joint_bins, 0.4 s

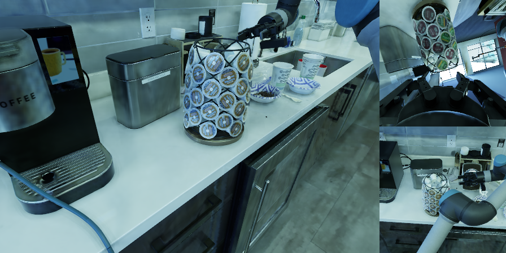R joints -203 -41 40 -12 -45 25, 638 65 270, -37 92 -16, -91 -31 27, 72. Camera 72 569 402, 74 -39 -54, -45 -89 2

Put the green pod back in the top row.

127 129 124 130 127 128 217
